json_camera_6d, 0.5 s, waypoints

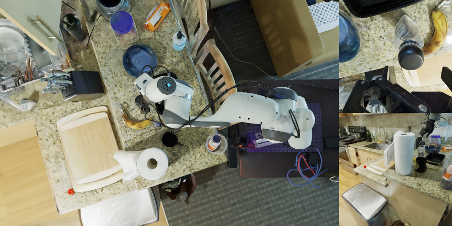R -134 -65 1372, -36 10 93, -2 99 -12, 86. Camera 1557, 1 -12 -99
{"arm": {"position": [-0.134, -0.065, 1.372], "rotation": [0.932, 0.060, 0.358, -0.019, 0.993, -0.117], "gripper": 0.086}}

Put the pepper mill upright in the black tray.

{"arm": {"position": [-0.144, -0.060, 1.430], "rotation": [0.954, 0.021, 0.298, 0.017, 0.992, -0.124], "gripper": 0.076}}
